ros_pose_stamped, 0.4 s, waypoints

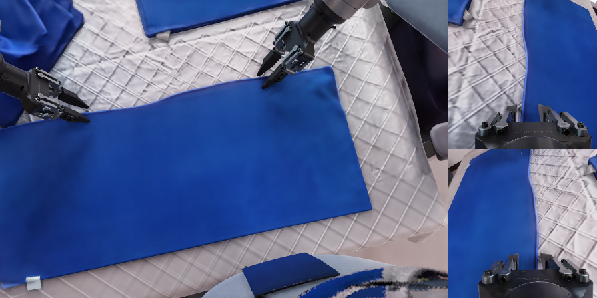R 451 -112 17, -29 68 -68, 91 -2 -41, 34. L 469 234 17, -33 -61 -72, -91 2 40, 34. Camera 122 50 939, 23 -6 -97, -25 -97 0
right_pose: {position: {x: 0.4513, y: -0.1122, z: 0.0169}, orientation: {x: -0.705, y: -0.585, z: -0.114, w: 0.384}}
right_gripper: {position: 0.0342}
left_pose: {position: {x: 0.4691, y: 0.2341, z: 0.0169}, orientation: {x: 0.695, y: -0.614, z: 0.084, w: 0.364}}
left_gripper: {position: 0.0343}

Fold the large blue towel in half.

right_pose: {position: {x: 0.4513, y: -0.1123, z: 0.0161}, orientation: {x: -0.704, y: -0.586, z: -0.116, w: 0.384}}
right_gripper: {position: 0.0000}
left_pose: {position: {x: 0.4688, y: 0.2344, z: 0.0170}, orientation: {x: 0.695, y: -0.615, z: 0.082, w: 0.364}}
left_gripper: {position: 0.0000}
